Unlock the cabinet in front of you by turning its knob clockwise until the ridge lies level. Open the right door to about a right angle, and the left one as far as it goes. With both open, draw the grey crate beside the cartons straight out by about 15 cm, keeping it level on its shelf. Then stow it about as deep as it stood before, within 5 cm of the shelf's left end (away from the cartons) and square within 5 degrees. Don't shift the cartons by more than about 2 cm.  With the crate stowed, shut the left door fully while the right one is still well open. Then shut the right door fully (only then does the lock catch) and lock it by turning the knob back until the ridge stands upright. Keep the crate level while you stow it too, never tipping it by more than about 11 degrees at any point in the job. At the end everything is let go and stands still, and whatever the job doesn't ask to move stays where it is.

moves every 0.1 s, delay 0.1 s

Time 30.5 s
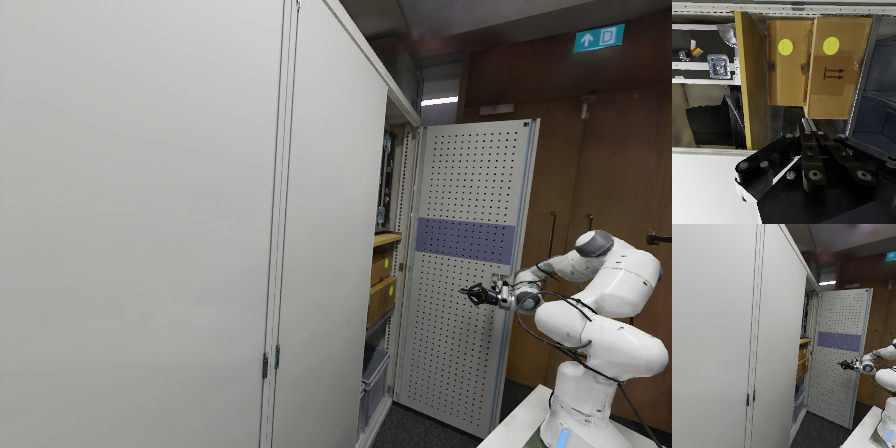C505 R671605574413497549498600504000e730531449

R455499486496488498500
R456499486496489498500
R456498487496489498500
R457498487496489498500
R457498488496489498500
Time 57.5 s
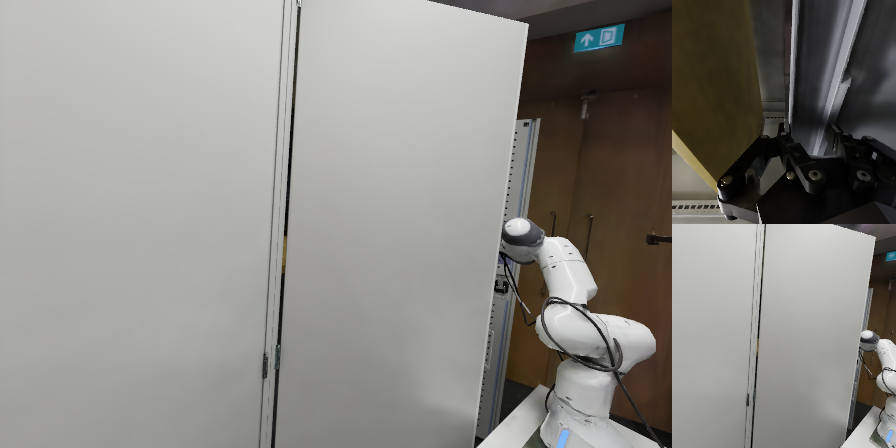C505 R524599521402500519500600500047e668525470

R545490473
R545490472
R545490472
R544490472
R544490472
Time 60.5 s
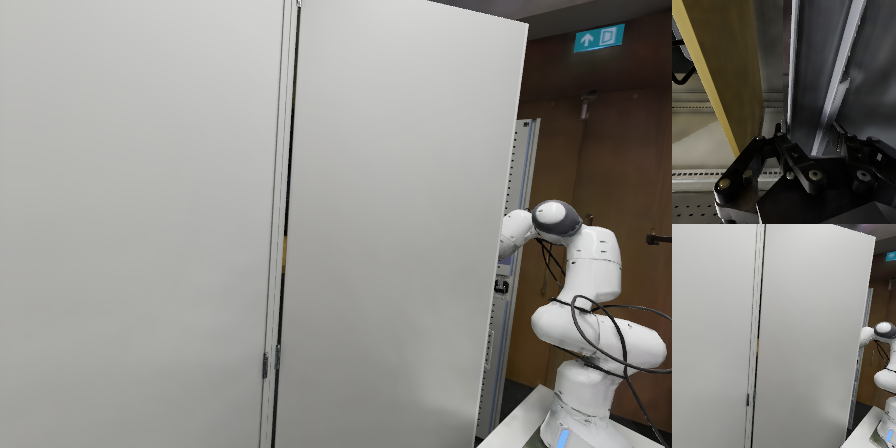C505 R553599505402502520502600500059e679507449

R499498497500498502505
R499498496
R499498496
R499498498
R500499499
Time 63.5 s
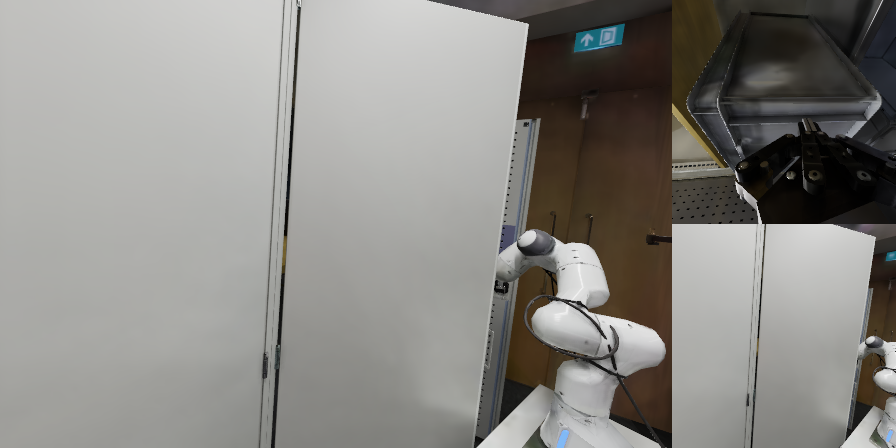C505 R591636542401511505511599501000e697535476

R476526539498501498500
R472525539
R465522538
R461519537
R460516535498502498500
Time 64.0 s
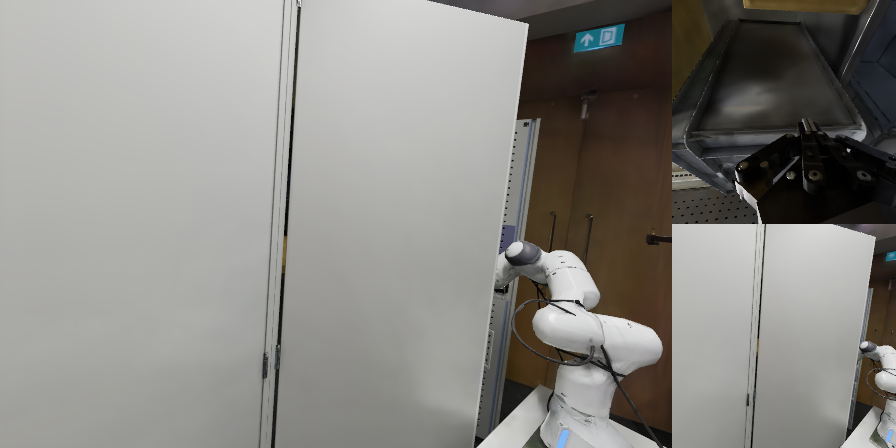C505 R583645552401512504512599501000e691548483

R457511533498502498500
R456508531498502498500
R455506530
R454505529
R453505530498502499500
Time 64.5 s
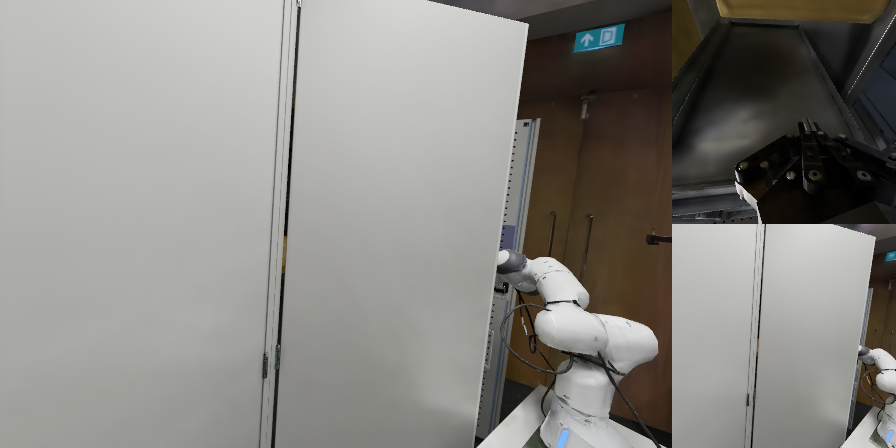C505 R567649560401513503513599501000e681558488

R453504530498503499500
R453505530498503499500
R453504530498503499500
R456504529498503499500
R469503525498503499500
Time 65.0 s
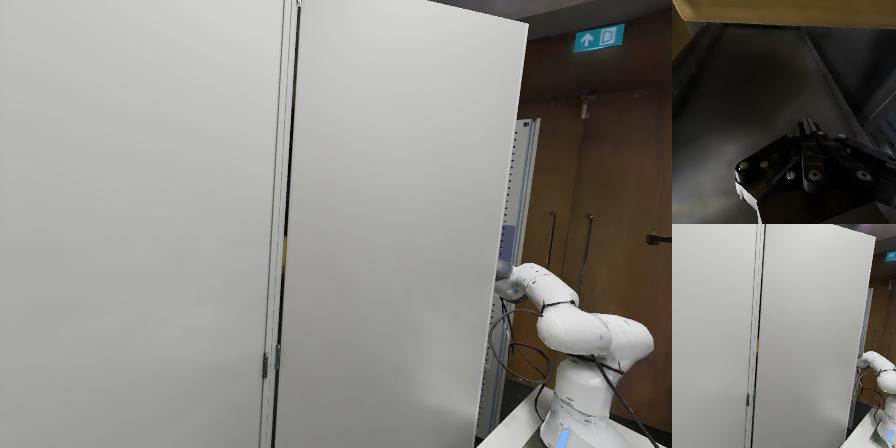C505 R550651567401513502513599501000e669568490

R474502523498503499500
R478500522498504499500
R480498521498504499500
R481498519498504499500
R483497517498503499500
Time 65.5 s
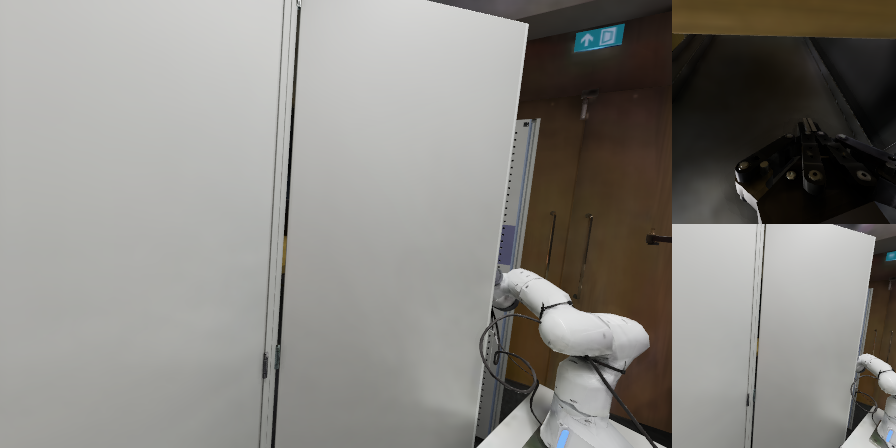C505 R540652571401513503513599501000e660576489

R486498515498503499500
R488498515498503499500
R490497514498503499500
R490497514498503499500
R490496513498503499500
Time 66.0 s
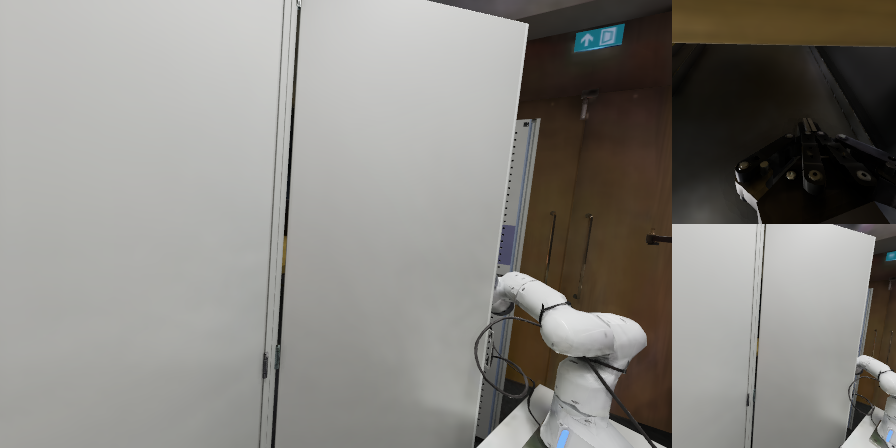C505 R535653573401513503513599501000e655580488

R492496512498503499500
R495496511498503499500
R497497510497503499500
R499497509497503499500
R499496509497503499500
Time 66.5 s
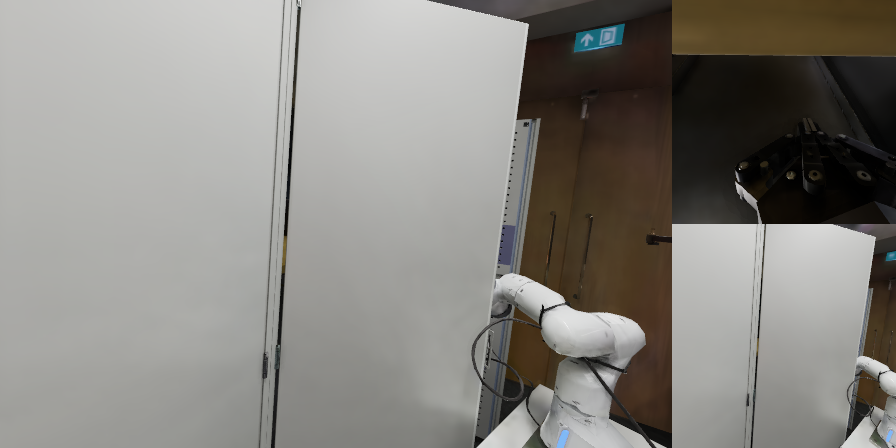C505 R533653574401513503513599501000e653582487

R499496507498502499500
R499497505
R500499502
hold
hold
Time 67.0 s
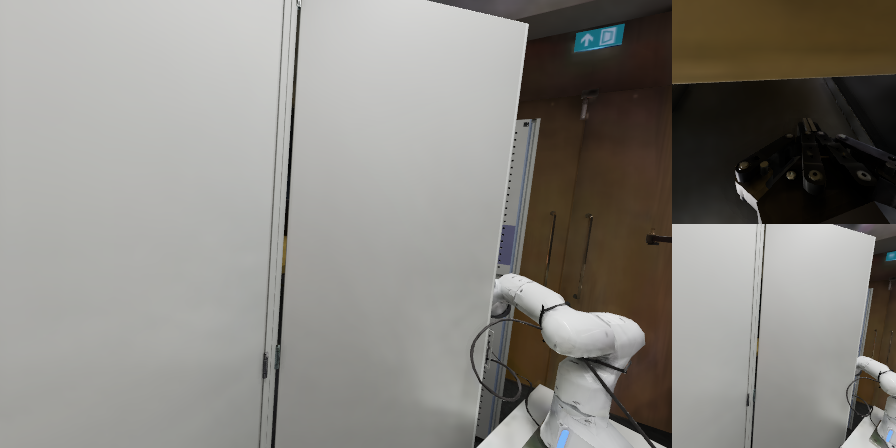C505 R533651576401514505514599499000e652582487

hold
R499500497
R497501495
R495501493
R494501491
R493500489
R492499487
R491498486
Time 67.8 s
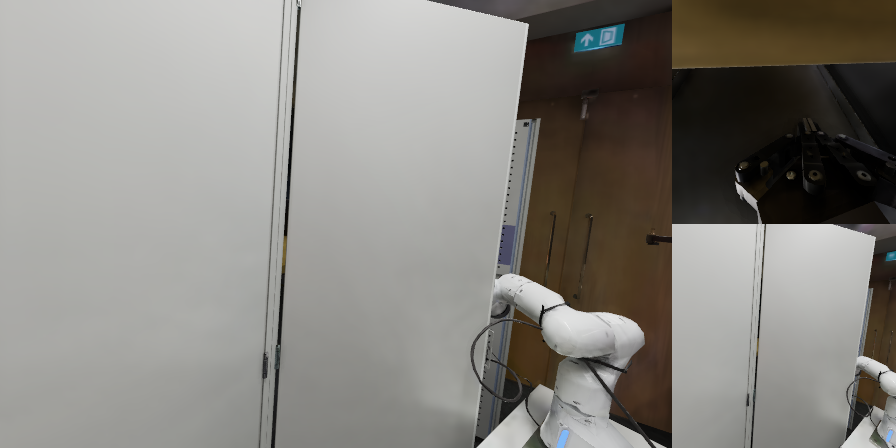C505 R532652575401515505515599499000e651582487

R489497482
R486497477
R483497473
R481496468501498502500
R479496464501498502500
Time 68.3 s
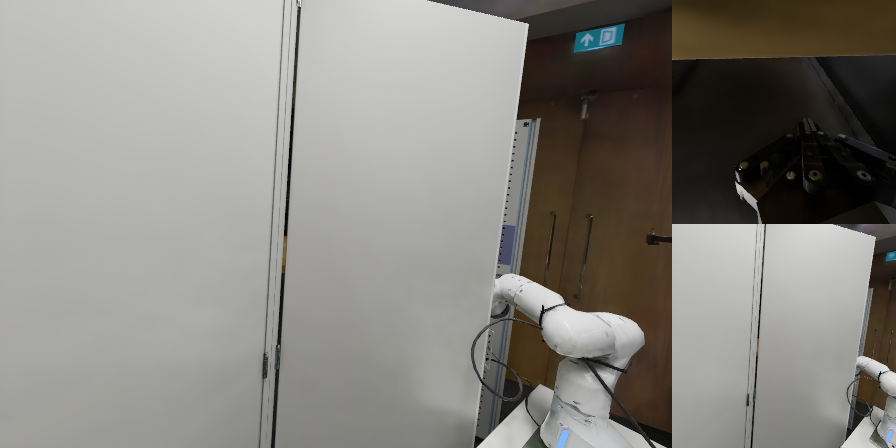C505 R530653575402516507516599498000e651582487

R478495462501497502500
R479494460501497502500
R480493460501497502500
R481493461501497502500
R479492463501497502500
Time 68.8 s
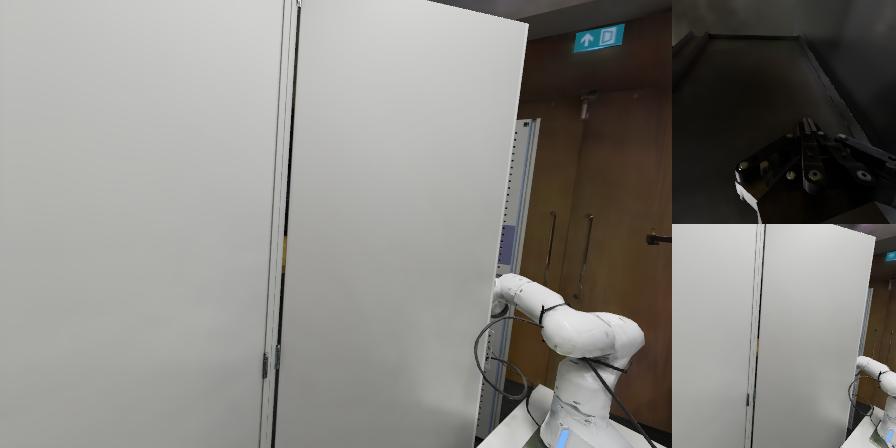C505 R525654569401515508515599498000e650581486

R478492465501497501500
R474492467501497501500
R471492469501497501500
R468492470501497501500
R466492472501497501500
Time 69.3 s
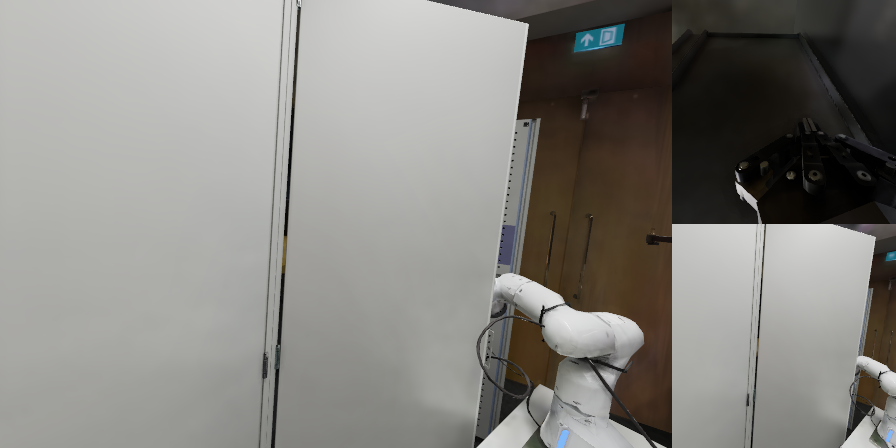C505 R520654564401515507515599497000e648580486

R464492474501497502500
R464492477501498502500
R464493479500498503500
R464495481500499503500
R464496481499499503500
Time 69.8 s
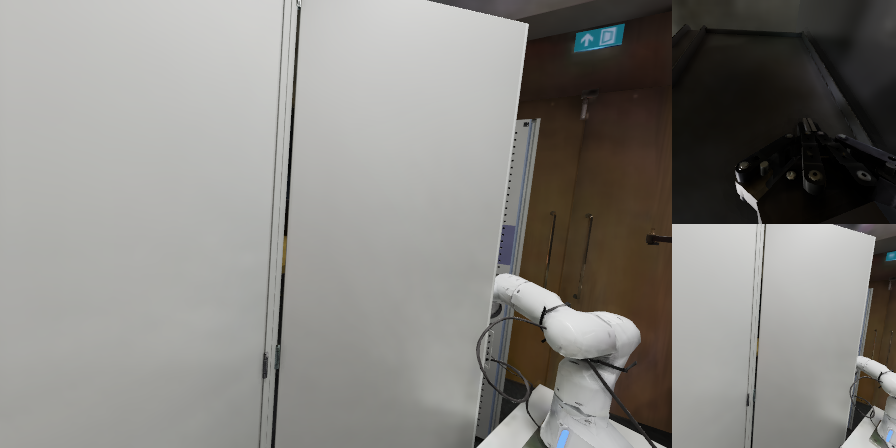C505 R511653560402516506516599500000e643581483

R465497481499499503500
R465498480499499503500
R466498480499499503500e474511483
R468498478499499502500e476508484
R470498476
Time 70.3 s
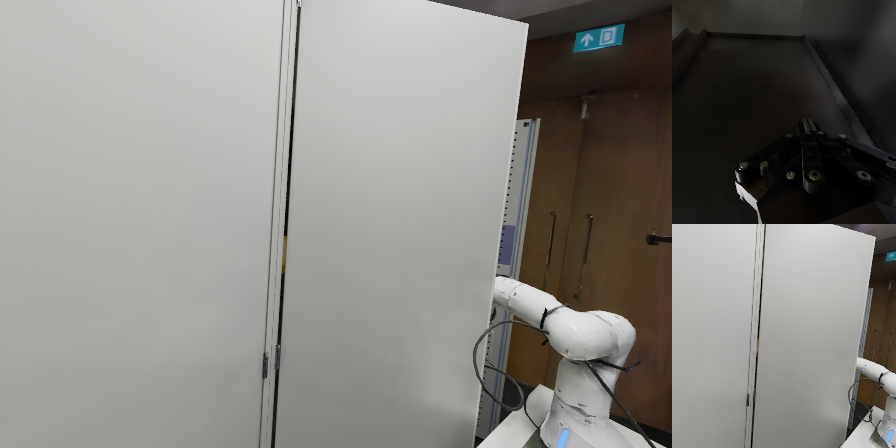C505 R503653558402516507516599500000e636584480

R473497473499498503500
R475498472498498503500
R478498472499498503500
R480499472499499503500
R480498470
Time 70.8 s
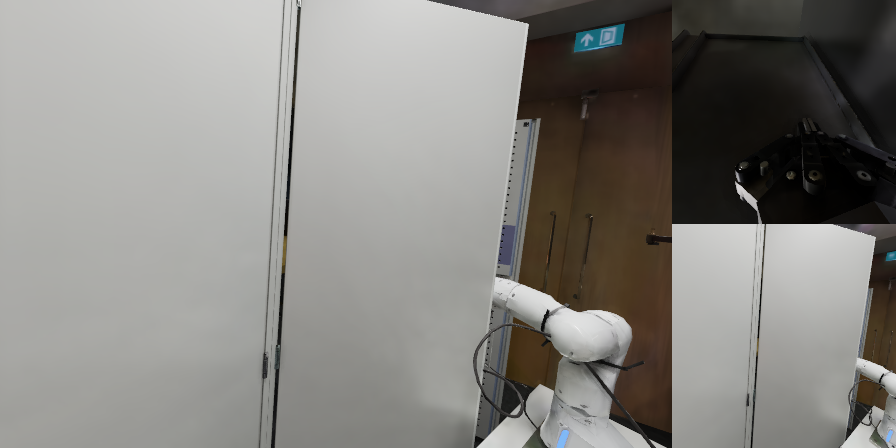C505 R497652553402516506516599499000e631585477

R480498468
R480498466500498502500
R480498464500498502500
R480498463501497502500
R481498462501497502500
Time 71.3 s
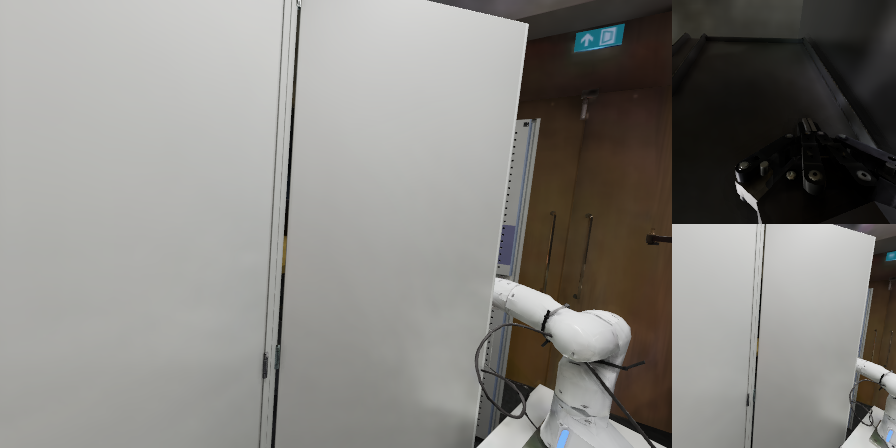C505 R493652549402516507516599498000e630585476

R481498461501497502500
R482498461500497502500e493488496
R483498462500497502500e494487496
R484498463501497501500
R486497465501496501500
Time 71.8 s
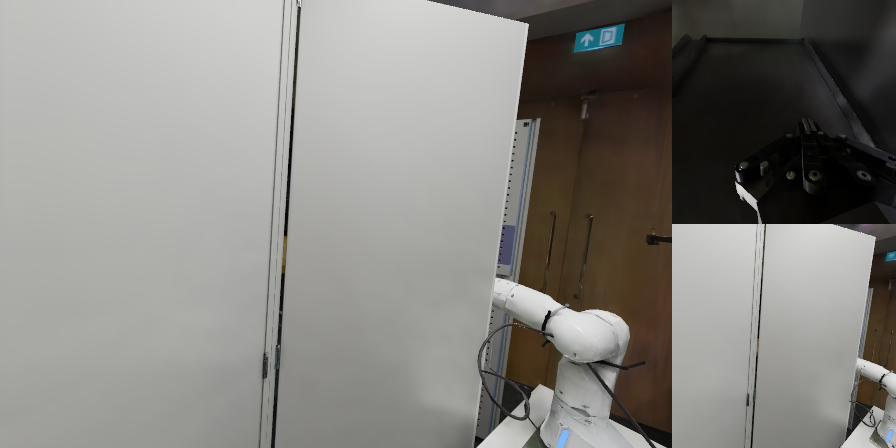C505 R488653543401515508514599497000e628585474

R490496470501496500500
R491496472501496500500
R492495472502497500500
R491496471502497500500
R490496469501497500500
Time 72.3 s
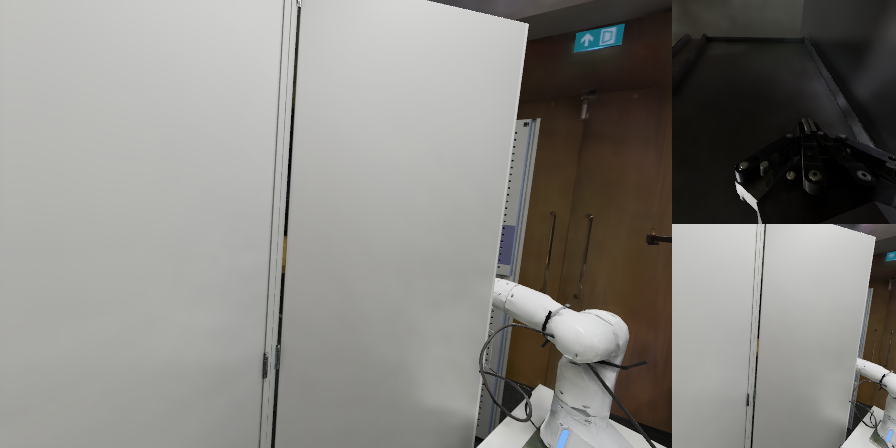C505 R486653540401514508514599497000e627585473

R491496470501496500500
R491496471501496500500
R493496473501496500500
R493495475501497500500
R494496475501497500500
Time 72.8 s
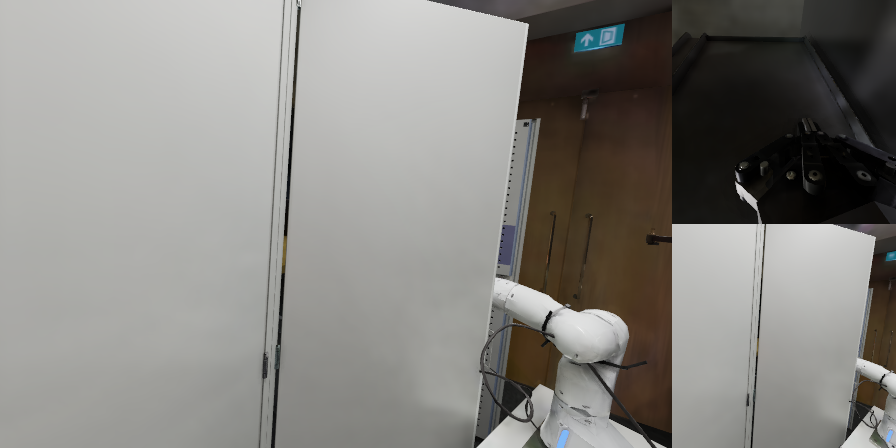C505 R486653538401514508514599498000e626584473

R494496475501497500500
R494496475501497500500
R494496476501497500500
R494496476501497500500
R494496476501497500500
R504497487501496500500
R514498498501496500500
R523499508501496500500
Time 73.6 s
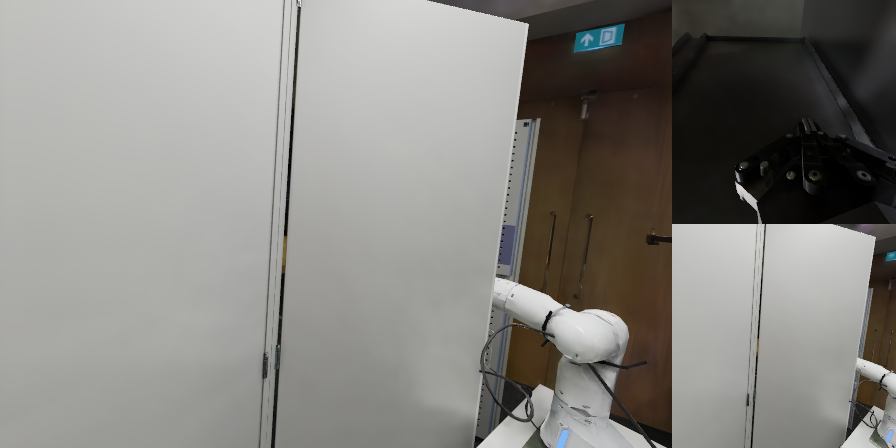C505 R486653538401514508514599498000e627584474

R536496507501494499500
R547491503501491499500
R552488495501490498500
R553487486507488498514
R553489477513487498505
